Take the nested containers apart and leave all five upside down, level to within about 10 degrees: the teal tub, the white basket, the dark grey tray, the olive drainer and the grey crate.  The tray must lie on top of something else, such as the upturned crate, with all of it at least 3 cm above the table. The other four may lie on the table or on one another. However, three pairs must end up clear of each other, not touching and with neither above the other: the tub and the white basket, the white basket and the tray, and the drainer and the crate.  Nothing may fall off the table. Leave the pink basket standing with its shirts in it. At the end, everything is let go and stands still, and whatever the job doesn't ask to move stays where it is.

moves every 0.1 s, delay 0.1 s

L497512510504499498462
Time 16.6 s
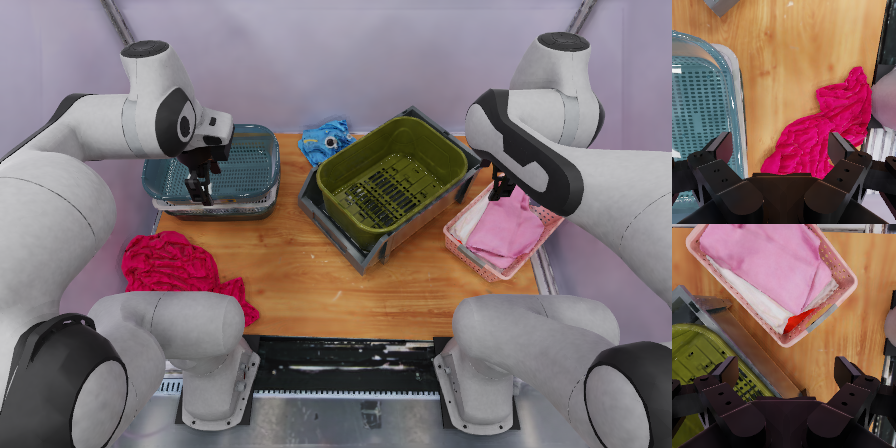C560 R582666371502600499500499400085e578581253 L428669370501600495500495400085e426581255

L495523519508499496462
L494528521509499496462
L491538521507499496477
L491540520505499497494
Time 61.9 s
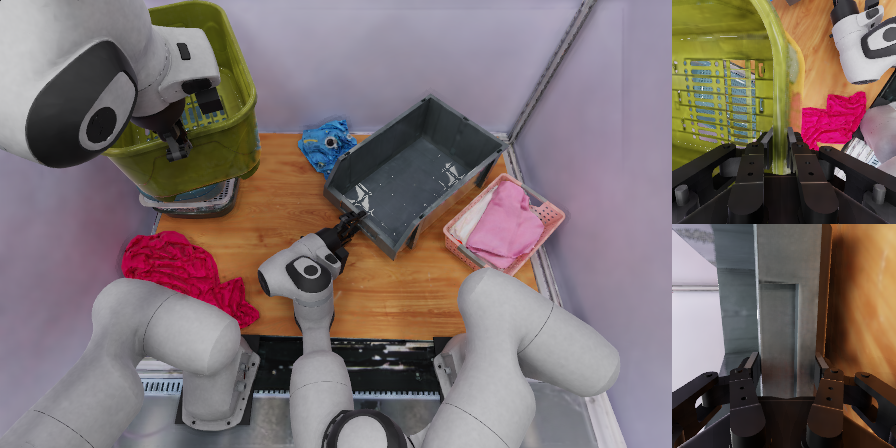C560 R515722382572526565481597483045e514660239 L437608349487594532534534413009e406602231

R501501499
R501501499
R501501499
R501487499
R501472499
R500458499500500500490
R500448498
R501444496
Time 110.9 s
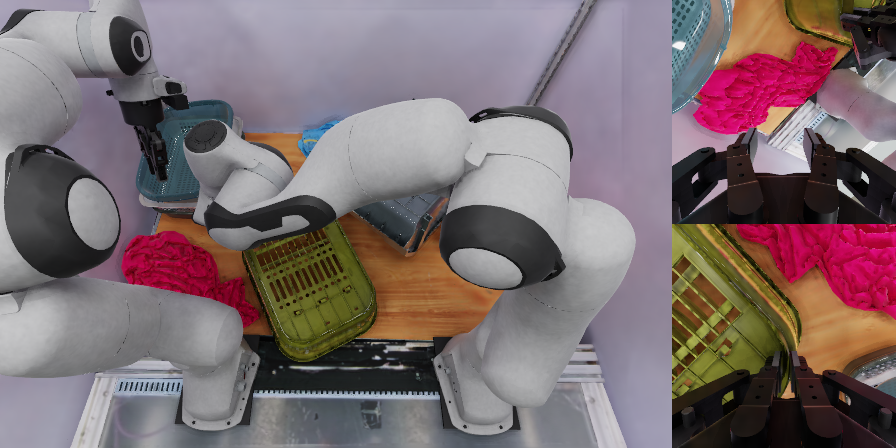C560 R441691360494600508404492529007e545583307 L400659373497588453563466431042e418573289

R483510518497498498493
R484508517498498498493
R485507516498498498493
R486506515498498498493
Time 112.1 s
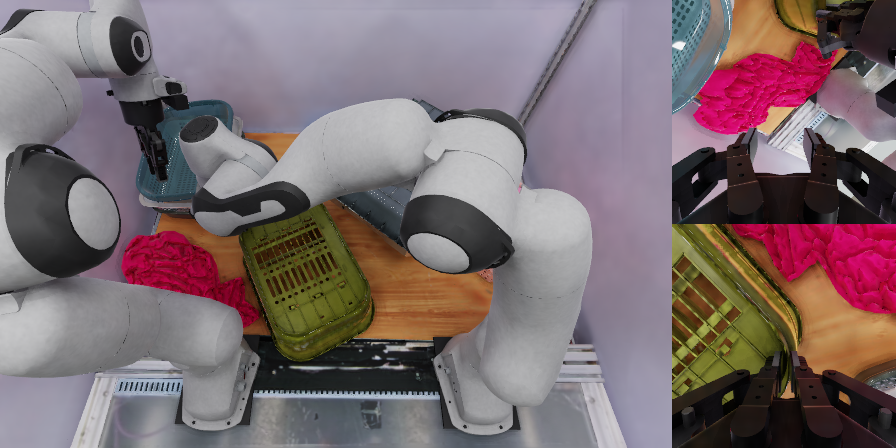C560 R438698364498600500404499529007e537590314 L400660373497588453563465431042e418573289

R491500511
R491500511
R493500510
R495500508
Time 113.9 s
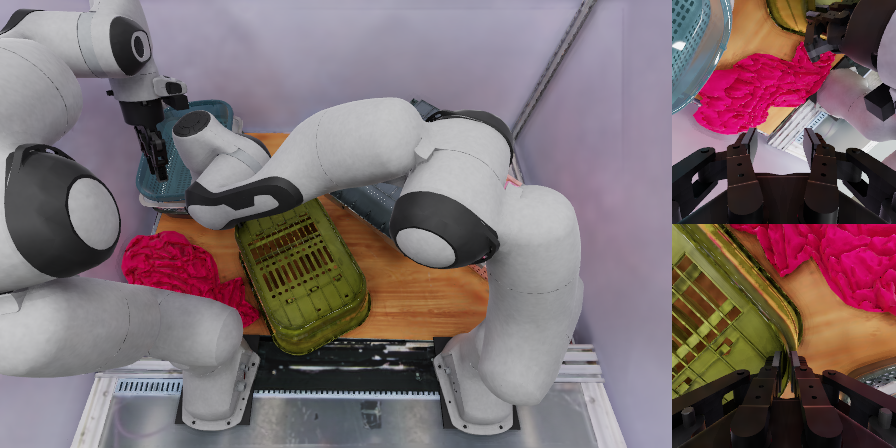C560 R435698366499600500403499526007e535592316 L400660373497588453563465431042e418573289

R502500500501501500527
R501499499500502501514
R499498499
R499498499
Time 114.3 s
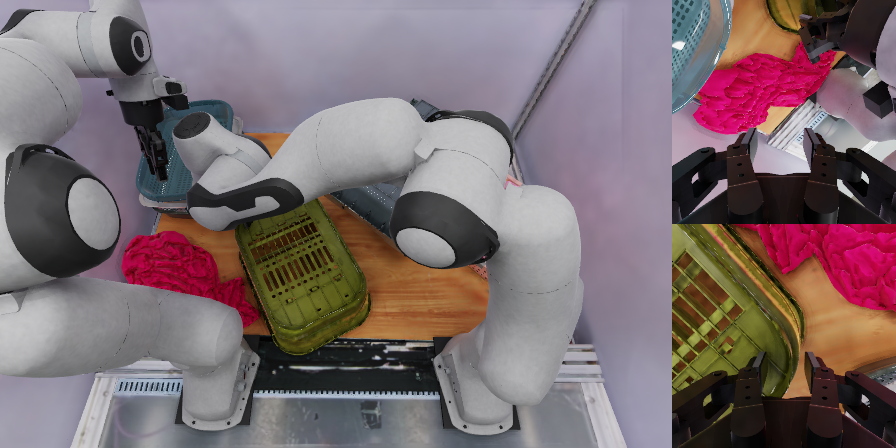C560 R436699367500600501404500526034e535592316 L400659373497588453563465431042e418573289

R499497498
R500498498
R500498497
R501498497
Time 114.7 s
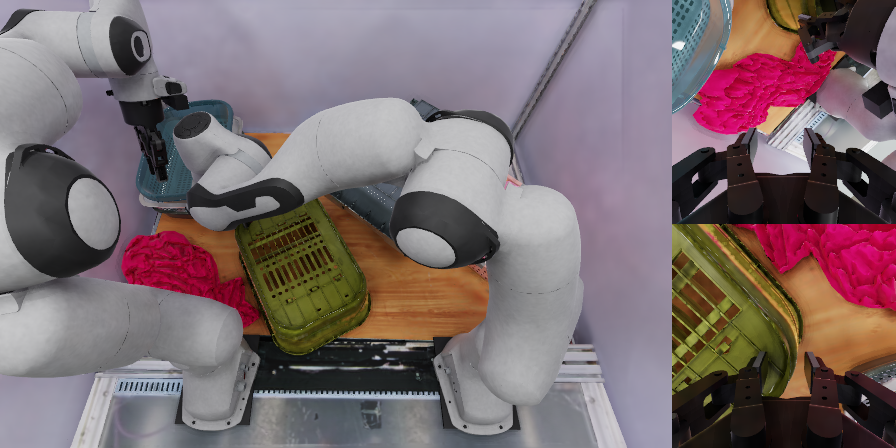C560 R436699367499600501404499527034e535592316 L400659373497588453563465431042e418573289

R500498498
R500499498
R500484498
R499470498
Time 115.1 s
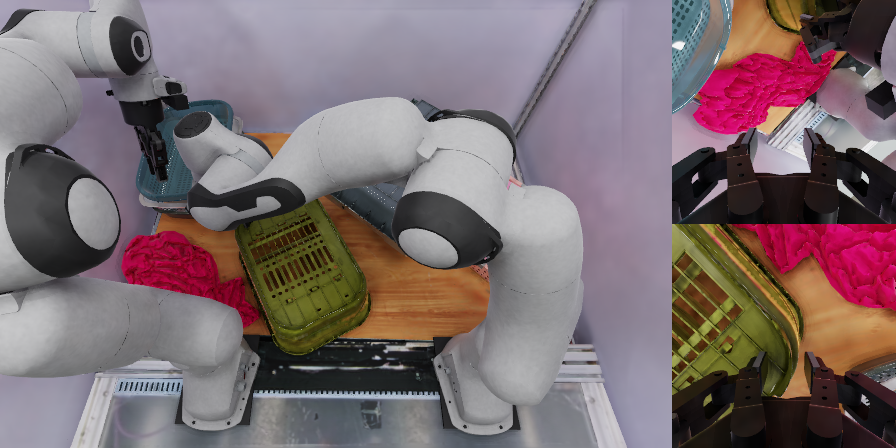C560 R436698367499600501404499527034e536591315 L400659373497588453563465431042e418573289

R504452498500499503500
R510438497500498505500
R510451496500498505500
R511470495498497502500
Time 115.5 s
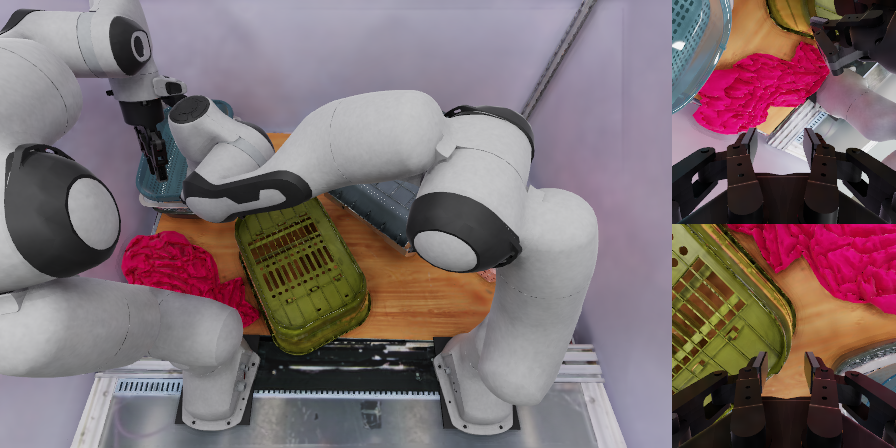C560 R436683368494600505404493528034e540587312 L400659373497588453563465431042e418573289

R509490494497497500500
R505503494496497499500
R502507495496497499500
R500506496497497499500
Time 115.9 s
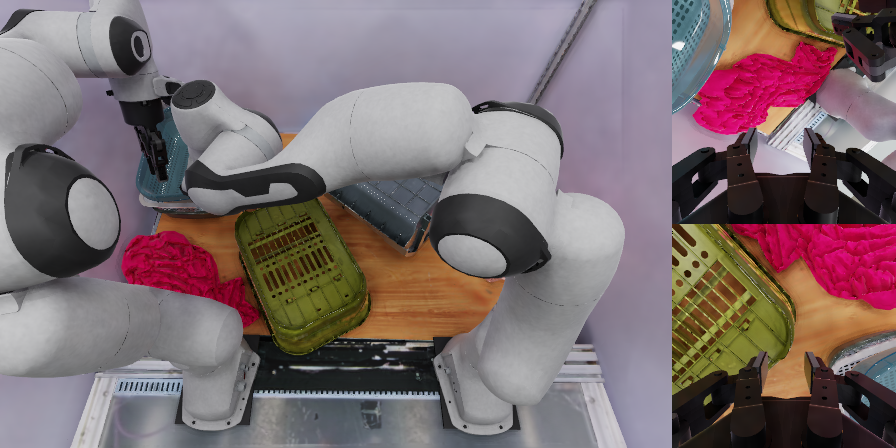C560 R438680367493600504404492527034e544584310 L400659373497588453563465431042e418573289

R499503498497497499500
R498501500
R497500501
R496500502
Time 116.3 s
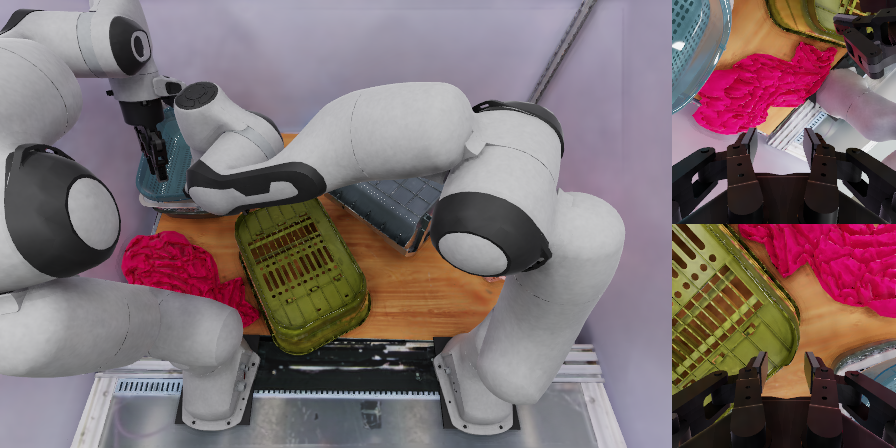C560 R439681366494600502403493525034e544584310 L400659373497588453563465431042e418573289

R495500502
R495500502
R497500501
hold
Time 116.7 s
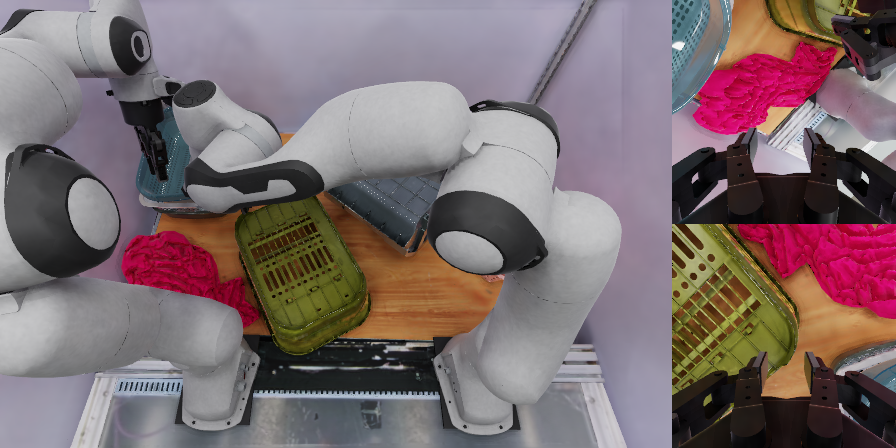C560 R438681366494600502403494525034e544585311 L400659373497588453563465431042e418573289

hold
hold
hold
R515496497501503501500 L502504507503500505488
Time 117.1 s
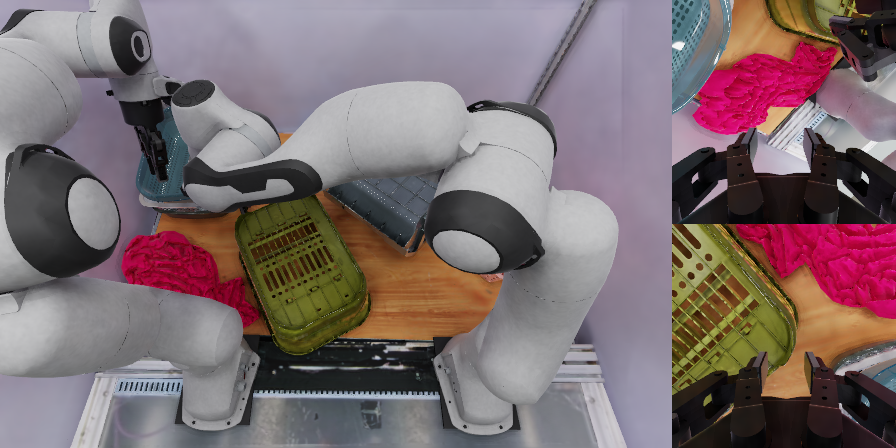C560 R438681366494600501403494525034e544585311 L400659373497588453563465431042e418573289

R530492495501505501500 L505508513507500509488
R544489493501508501500 L507511519510499513489
R543488493501508501500 L505512517509499513500
R549486490502509502500 L503514515509500515500
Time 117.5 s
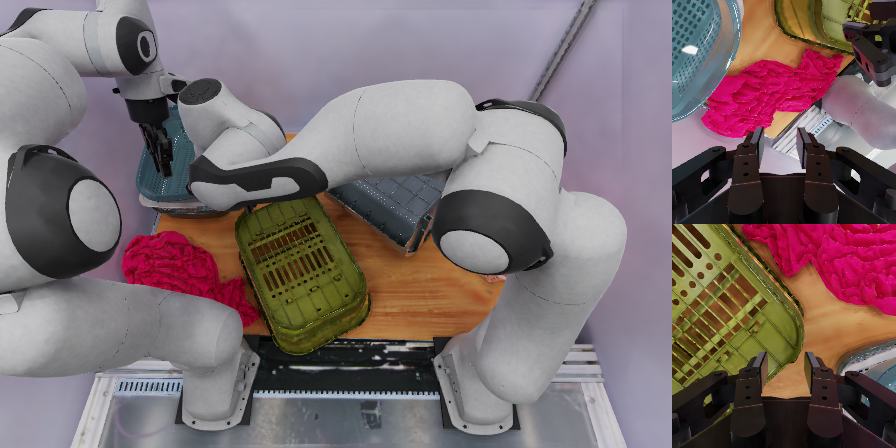C560 R442680366494600501404494527034e546583310 L402660377494590457565471430030e419573289

R551485489502510502500 L500516516510500517500
R555486488503511502500 L500517518512499519500
R546489490503509503500 L500514514510500516500
R547489490503509503500 L501514514511500516500
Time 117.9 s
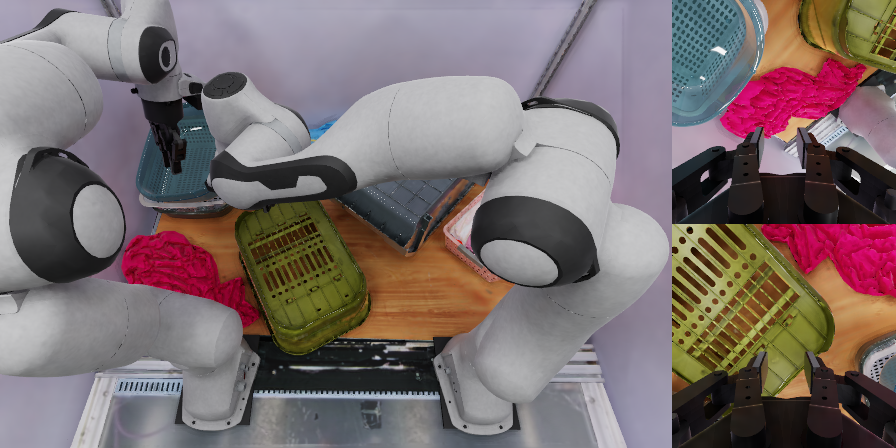C560 R454676365495600501406495534034e555579304 L404664382484592464568484429031e420573290

R549490490503510503500 L500514516511500517500
R554489490503511503500 L501515519513499519500
R545491491503509503500 L500513515511500516500
R547490491503510504500 L502514516511500516500
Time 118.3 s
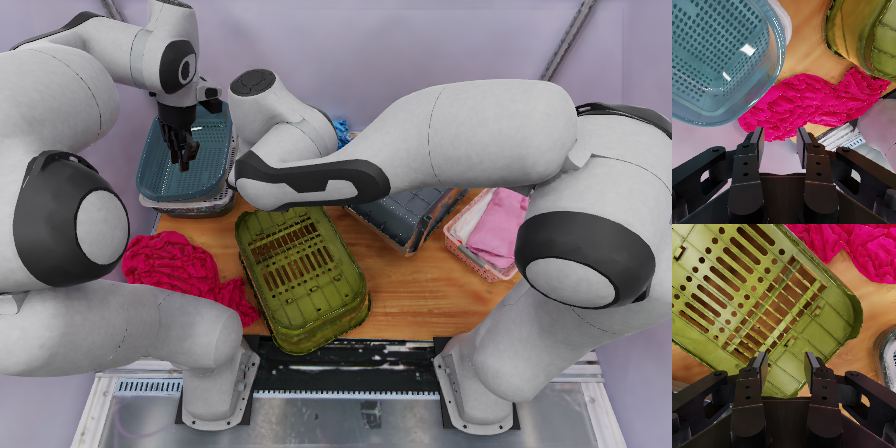C560 R467673363495600502409495540034e565575297 L406667387472592472570500429031e421573290

R548490490503510504500 L501514518511500517500
R553490489503511504500 L502516521513500518500
R544492491503509503500 L502514518510500515500
R546491490503510503500 L503514518510501516500
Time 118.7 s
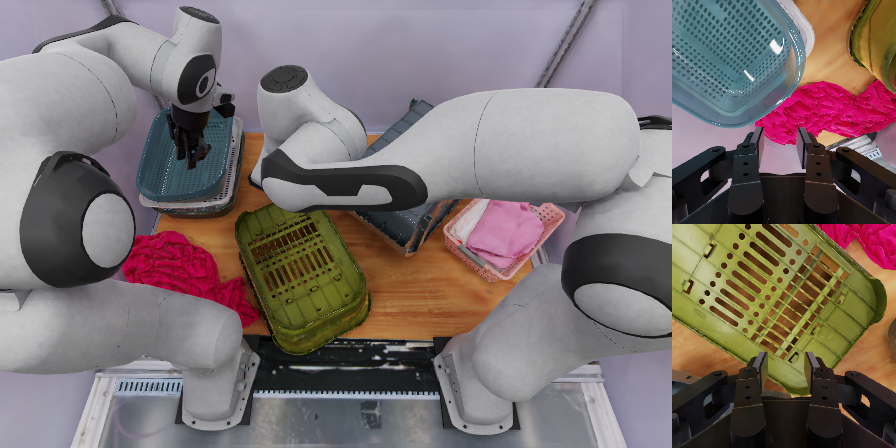C560 R477670361494600503411494546034e573573291 L408669391462590479570513430031e422573291

R548491489502510503500 L503514520510501517500
R553490488502511503500 L504514523511501519500
R546493488502510503500 L504513519509501515500
R548491487502510502500 L505513519508501516500
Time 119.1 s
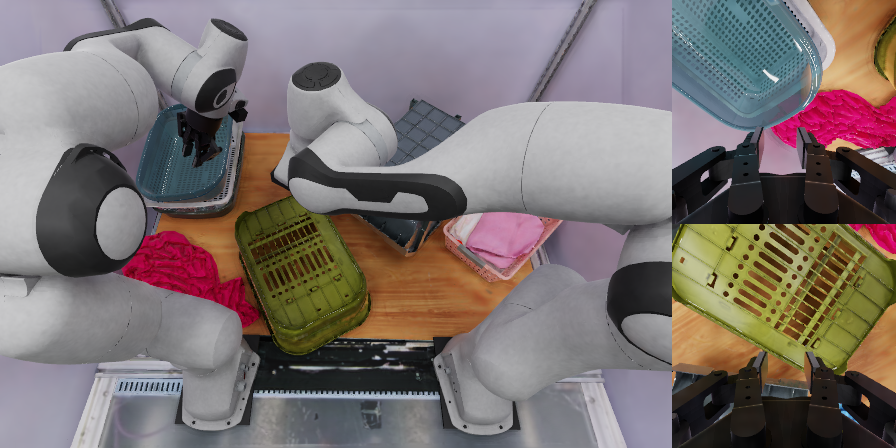C560 R488667360493600504415492551034e581573283 L409672396451586484568527432031e425573295

R550491486502511502500 L504512520507501518500
R554490486501512502500 L505511523507501520500
R546493489501511502500 L505508521506502516500
R548492489502511502500 L506507521504501517500
